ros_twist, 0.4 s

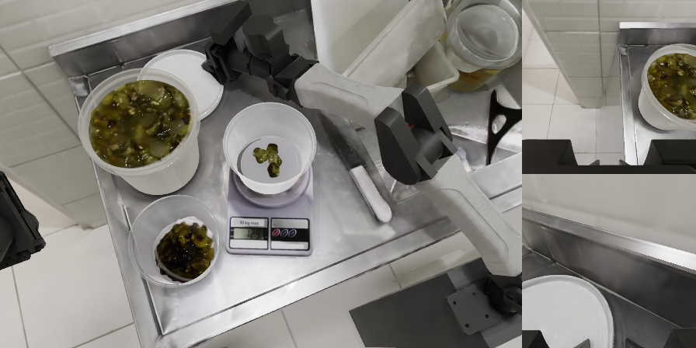R 661 -17 17, 79 54 -31, 56 -83 -1, 39. L 331 330 244, 72 -1 -69, -1 -100 0, 21. Camera 84 99 764, 35 -14 -92, -38 -93 0

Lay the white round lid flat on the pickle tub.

right_twist: {linear: {x: 0.006, y: -0.042, z: 0.019}, angular: {x: 0.01, y: 0.01, z: -0.02}}
right_gripper: {position: 0.000}
left_twist: {linear: {x: 0.000, y: 0.000, z: 0.000}, angular: {x: 0.00, y: 0.00, z: 0.00}}
left_gripper: {position: 0.021}
